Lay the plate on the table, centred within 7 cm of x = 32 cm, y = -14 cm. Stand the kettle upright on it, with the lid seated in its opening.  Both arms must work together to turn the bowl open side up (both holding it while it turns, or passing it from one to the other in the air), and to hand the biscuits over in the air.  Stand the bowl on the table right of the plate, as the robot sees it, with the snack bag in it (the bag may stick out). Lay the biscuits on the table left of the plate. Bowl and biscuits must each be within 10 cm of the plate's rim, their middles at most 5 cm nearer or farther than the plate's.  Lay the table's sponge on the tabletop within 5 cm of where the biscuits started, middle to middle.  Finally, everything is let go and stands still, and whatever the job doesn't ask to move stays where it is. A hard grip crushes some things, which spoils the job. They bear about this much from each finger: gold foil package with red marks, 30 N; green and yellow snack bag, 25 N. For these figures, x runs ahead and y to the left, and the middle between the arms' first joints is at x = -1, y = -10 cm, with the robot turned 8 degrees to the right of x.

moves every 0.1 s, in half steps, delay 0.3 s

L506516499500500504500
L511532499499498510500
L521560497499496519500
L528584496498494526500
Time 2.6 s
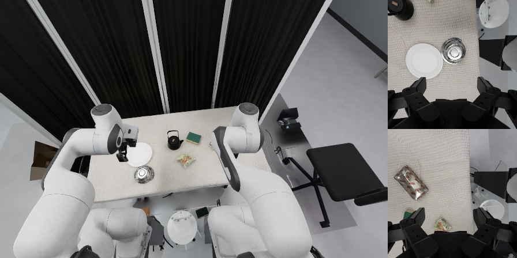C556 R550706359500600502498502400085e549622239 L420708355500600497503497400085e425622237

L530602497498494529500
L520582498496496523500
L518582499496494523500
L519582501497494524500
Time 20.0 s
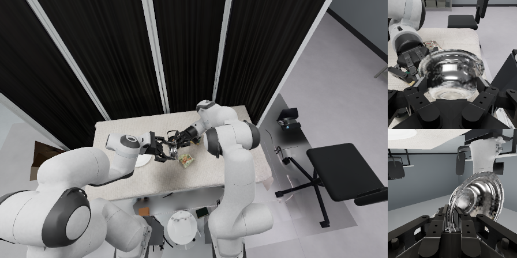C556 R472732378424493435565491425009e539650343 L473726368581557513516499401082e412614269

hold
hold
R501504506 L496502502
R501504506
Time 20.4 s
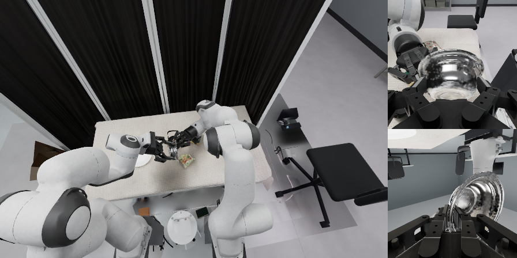C556 R472732378424493435565491425009e539650343 L473726367581557512515499401085e412614269

R501504506
R501504506
R501504506
R501504506
R501504506 L484492500
R500502504 L469482497
R511506503502502492491 L443472495494494501500
R523512504505502484491 L416460494488488502500
R530510501505500481491 L411456496488484500500
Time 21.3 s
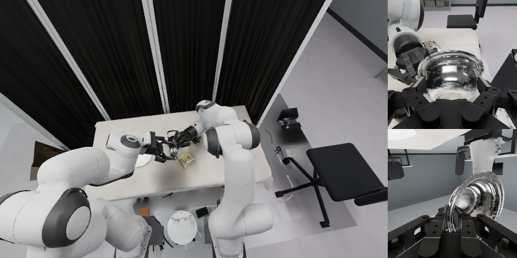C556 R472732378424493435565491425009e539650343 L473726367581557512515499401085e411615269

R545510495509496475491 L402470504484476500460
R558512489511492466491 L399490508479470500460
R558510484513492465491 L409508505478470501460
R560510481514492463491 L408522507474470503460
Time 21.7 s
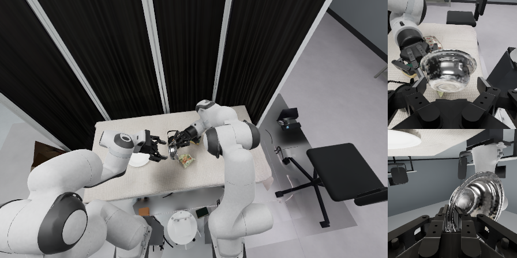C556 R472735380423499437563488423009e539650343 L465724367580560510517494402084e410615265

R560512476514492460491 L405530509471470505472
R555512472512492464491 L410532511472472504485
R558512468512492464491 L404540516471470505500
R562516468513492461491 L400544521469470506500
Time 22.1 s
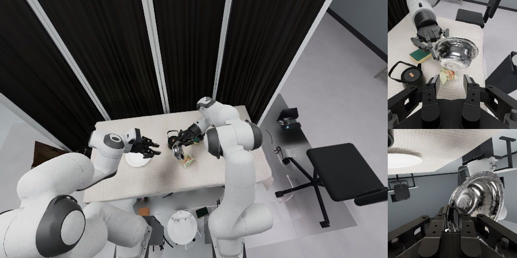C556 R479739382425515436562483424009e539646340 L453724368578561515530484406034e410615262

R558514468510492465491 L406542524470472507500
R560514469511492462491 L403546526467472507500
R563516470511492462491 L398548527467470507500
R560514469510492465491 L404546525469472506500
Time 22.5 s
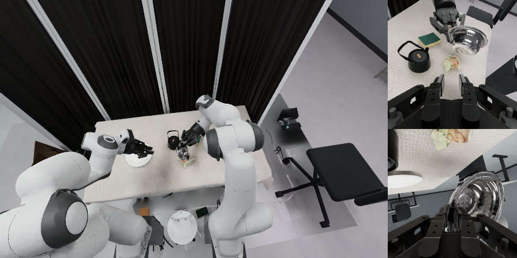C556 R485743383431533435560476424009e538642337 L442729369574565517543473414026e411615265

R562514468512492464491 L399548524469472506500
R565514469511492462491 L397550525467470507500
R560512469510494465491 L402546522470474507500
R562512468510494465491 L398548522468472508500
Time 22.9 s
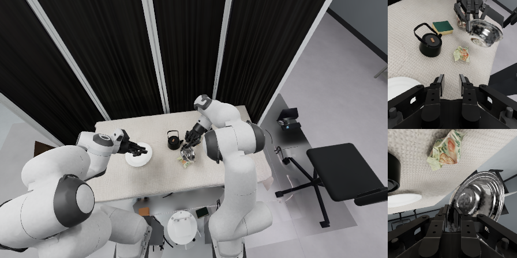C556 R491747383440548436557470423009e537638333 L431735372571569517555462425026e412614273

R565514469511492462491 L396548523467470507500
R562512468510492465491 L401544520469472506500
R562514468511492462491 L399548519469472506500
R565514469511492462491 L394552520467472507500
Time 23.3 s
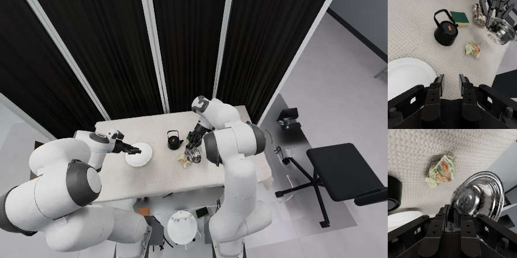C556 R498751383450562439552465422009e536635330 L420741374567573516565454439026e414615282

R562512468510492465491 L400548518470474507500
R564514467510492465491 L397552520468472508500
R567516468511492462491 L394554520465470508500
R563514470508492466491 L402550517469472506500
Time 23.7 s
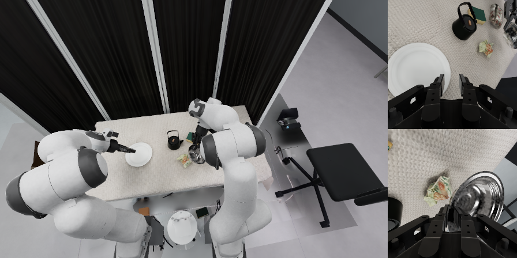C556 R504755383464574442547461421009e534633326 L409747377563576515573448455026e415616293

R563516470509492463491 L398552518467472507500
R564518471509492463491 L394556520467470507500
R561516471508492466491 L400552518470472507500
R559520470509492463491 L408560519470472507500e484552587
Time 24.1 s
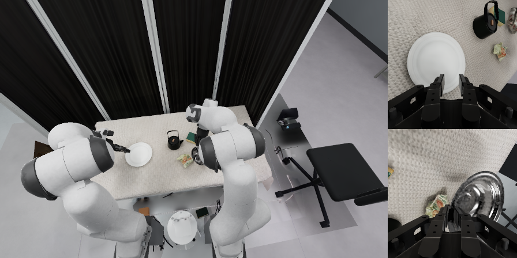C556 R511759383479582446541458419009e533631324 L399754379560579512579445473026e415620304

R559522470509492463491 L419564519470472507500e484554582
R554522470508492466491 L428564519472472507500
R545526470507492471491 L454552516480480504500
R540528473504494475491 L473540513488486502500
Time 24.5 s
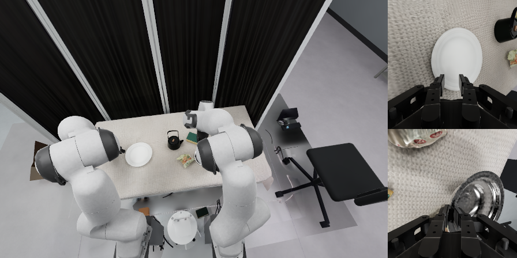C556 R517764383496587451535456417009e530631323 L389762382556582507583444491026e415626316

R537528475502494478491 L486528512494490501500
R534528479501494481491 L491516512498490501500
R533520482499494487491 L485508510498490501500
R532520484497494490491 L479504512501490502500
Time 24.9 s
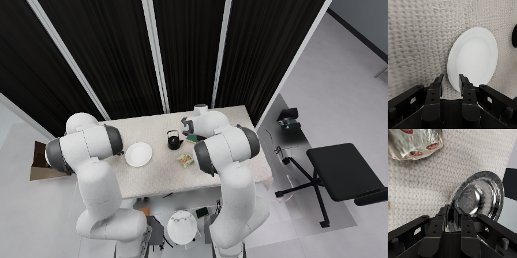C556 R519768382508589456530456415009e528631322 L385769382554584502584446502026e414631323

R532518484498494492491 L475502509501490502500
R532518484496494493491 L474502510502490504500
R531520485496494493491 L474502510502490504500
R530520484496494493491 L474502510502490504500
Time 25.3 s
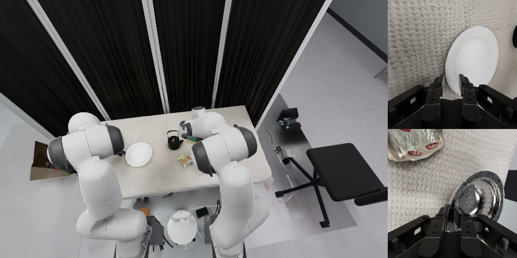C556 R520771381511590457528456415009e526632322 L387771383555584501584445503026e415632324

R528516485496494493491 L474502507502492504500
R528510485497494495491 L480504504501494502500
R526506486497494495491 L486504503
R525502486497494495491 L494504501
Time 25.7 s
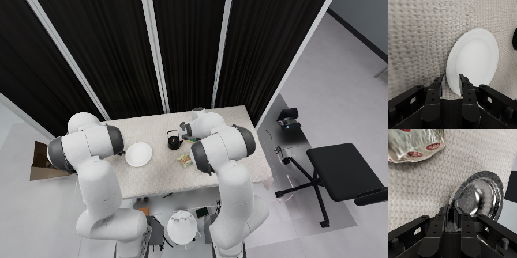C556 R520774381512590457528455415009e526633323 L386771383555584503584445505026e414632324

R525502484495494496491
R525502484495494496491
R524502485495494496491
R519500485496496497491
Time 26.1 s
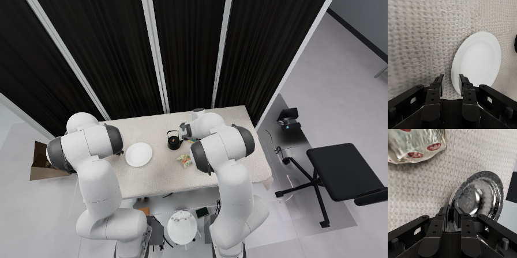C556 R521774381512590457528456415009e525633324 L383771384554584504584446507026e414632325

R512500489
R505498493
R502498495
hold
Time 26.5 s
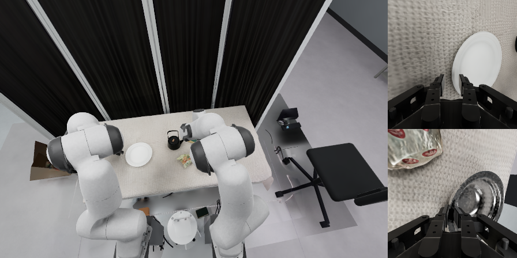C556 R523775380514589457528454416009e525633324 L383771384554584504584446507026e414633325

hold
hold
hold
hold
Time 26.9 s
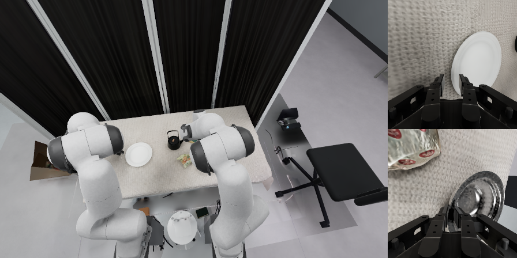C556 R524775379515589456529453416009e525633324 L384771384554584504584446507026e414633325

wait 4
R498496501500500500523
R498496501500500500523
R498496501500500500523
R498496501500500500512
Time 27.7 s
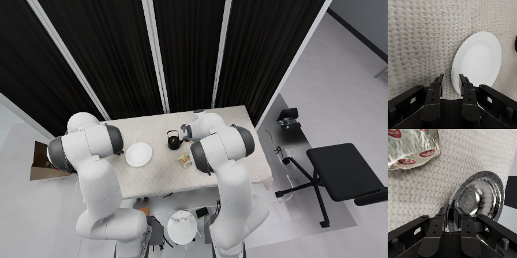C556 R524775379515588456529453416009e525633324 L384771384554584504584446507026e414633325

hold
hold
hold
hold
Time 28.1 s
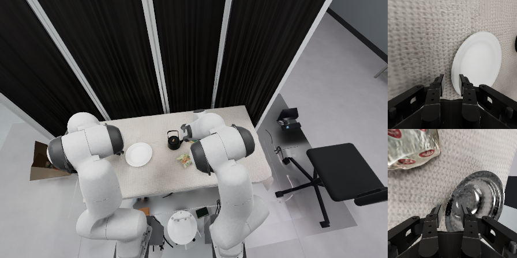C556 R524775379515588456529453416032e525633324 L384771384554584504584446507026e414633325

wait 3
R498490505
R495478512
R491452525
R487430539
R465430535514500504540
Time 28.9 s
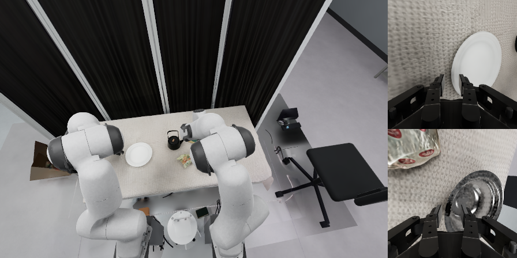C556 R524774379515588456529453416032e526633323 L384771384554584504584446507026e414633325

R443440525527498508540
R423466501535496510540 L505504502
R412490478541496512538 L513510502
R429506466533498509526 L513510502
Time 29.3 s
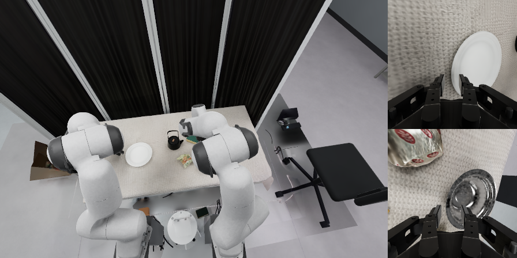C556 R521766383514590458531456416040e527630320 L384771384554584504584446507026e414633325

R431514458531500510513 L517516502
R439516463531502510500 L515520503
R445514471531502510500 L514522504
R452518474528502510500 L514522504
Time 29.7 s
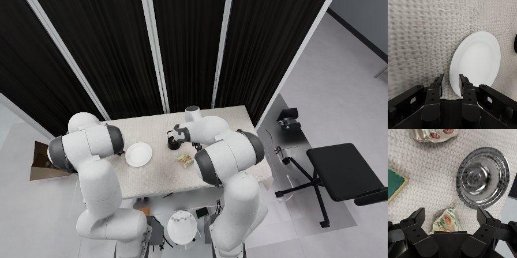C556 R508763383509596475537473411085e528625312 L385772384555584504583445507026e414633325

R461520478525502509500 L511524503
R469522485521504509500 L509524504
R475520488517504506500 L508524502
R479516491515506506500 L506522503
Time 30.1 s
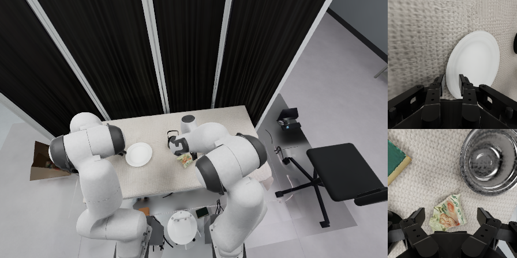C556 R499766379504599489541488409085e529622307 L388773384555583505583445508026e415633325

R484510495512506505500 L502520504
R487512498509506504500 L502522504
R493516499506508503500 L502522504
R494520501504508503500 L505524504
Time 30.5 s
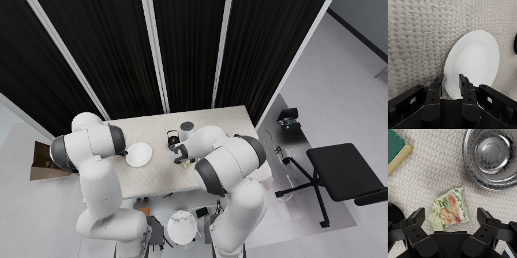C556 R496769377501600497542496410085e528622306 L390774384555583505583445508026e416633326

R495524503503508501500 L506526503
R493522504501508502500 L505524504
R494522506501508502500 L502522504
R494520506501508502500 L497520504
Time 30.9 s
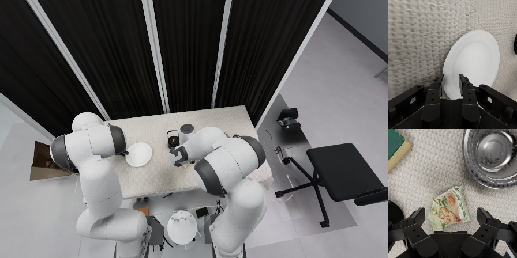C556 R496770376501600499543498410085e528622306 L391774384555583505583445508026e416633326

R495520507504508503500 L497518504
R495518507504508503500 L496516502
R495518507501508502500 L497512504
R496518505501508502500 L496506505
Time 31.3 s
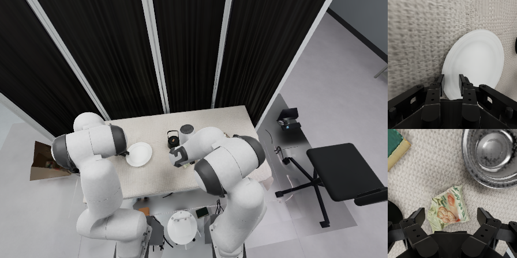C556 R495770375501600499543498410085e527622306 L391775384554584505583445508026e416633326

R497512506500506500500 L496500505
R498506508 L495498507
R497500506 L496498505
R495496507 L496498505
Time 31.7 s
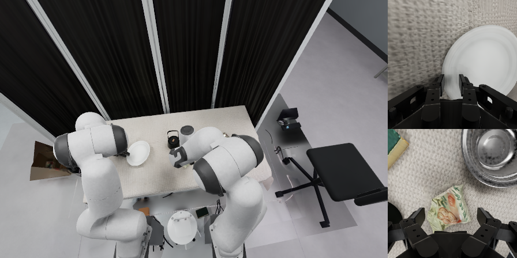C556 R495772376500600499541499409085e527623307 L391777384554584504584446507026e416634327

R495496507
R497496504
hold
L504498498
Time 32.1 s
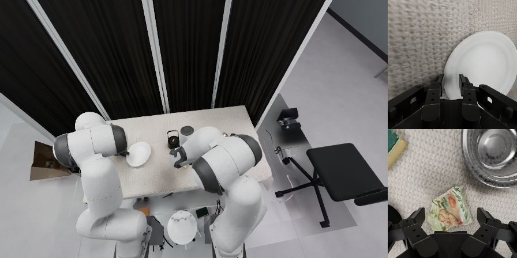C556 R495773376500600500540500408085e526623308 L391777385554584504584446507026e416634328

L504498498
L504498498
L504498498
L503498496
L503498496
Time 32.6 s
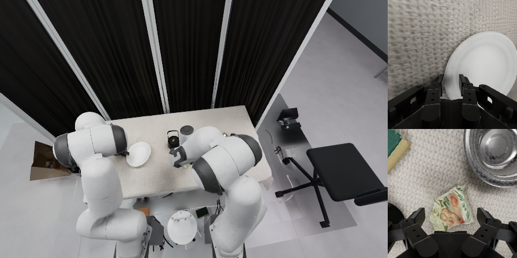C556 R495772377500600500540500408085e526624308 L391777385554584504584446507026e416635328

hold
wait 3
L496492497
L492488498
L485482497
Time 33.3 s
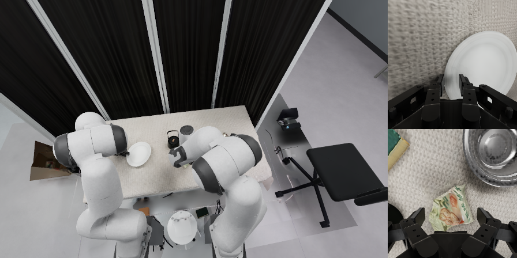C556 R495772376500600499540499408085e526624308 L391777385554584504584446507026e416635328

L476478497
R503506501 L474482494
R504510503 L477488492
R504518503 L486494492
R504524503 L493498492
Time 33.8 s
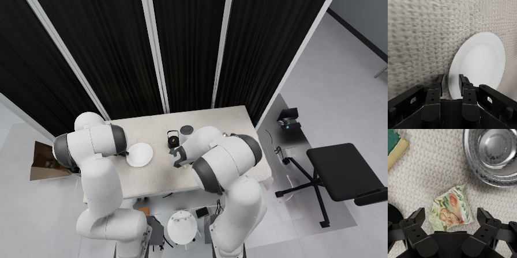C556 R495772376500600499540499408085e526624308 L390777384554584505584446507026e416635328

R500530504 L503500494
R498532505 L509502495
R495526507 L509502495
R495524507 L513502495
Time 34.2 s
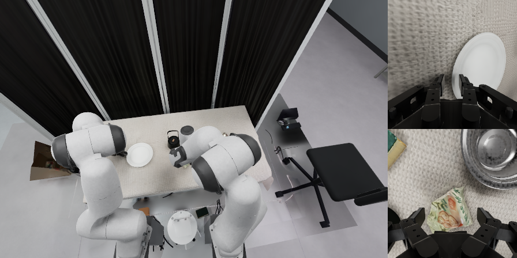C556 R496774376501600498539498408085e526624309 L388776384554584506583445507026e415634328

R495520507 L516504496
R495518507 L516504496
R497518506 L519504497
R497520506 L520504496
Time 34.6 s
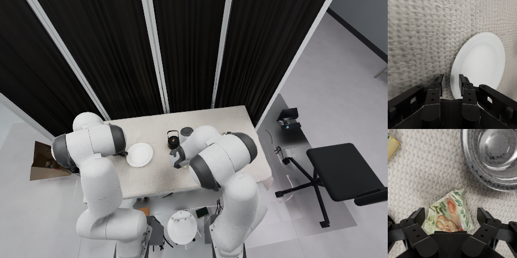C556 R496778376501600498538498408085e524626311 L389777384555583505583445507026e415635328

R497516506 L517504498
R497512506504496503500 L511502499
R497508506504496503500 L504500500
R497504506503496505500
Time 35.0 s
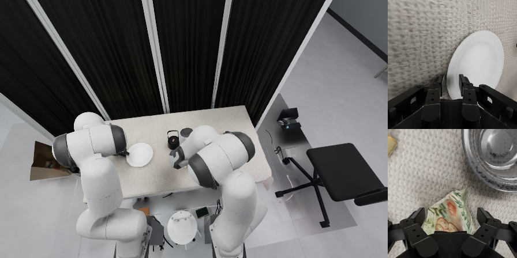C556 R496780376501600498538498407085e523627313 L391777384555583504583444506026e415635328

R496502505503496505500
R497502506504496503500
R500502504
hold
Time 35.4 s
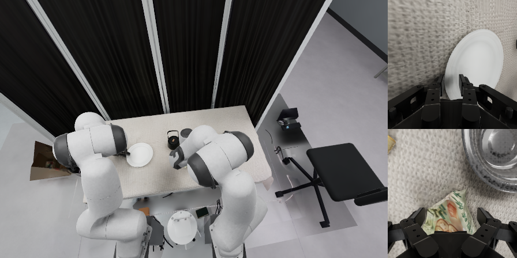C556 R496781376501600498538498407085e522628313 L392777384556583504583444506026e416635328

hold
L504498500
L504498500
hold
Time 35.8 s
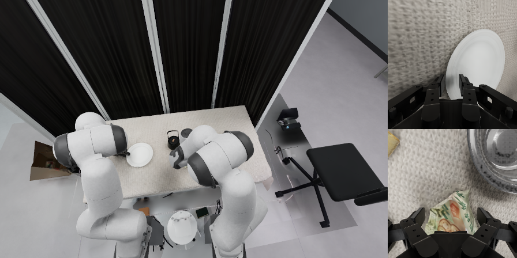C556 R495781377500600500539500408085e522628314 L392778384554584504584446506026e416634328

hold
hold
hold
R501500497500500500488 L500498500500500500474
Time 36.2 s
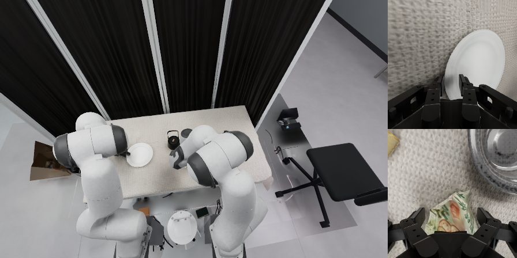C556 R495781377500600500539500408085e522628314 L392777384554584504584446506026e417634327

R501500497500500500488 L500498500500500500474
R502500499500500500488 L500498500500500500476
L498498501500500500488
L498498501500500500488
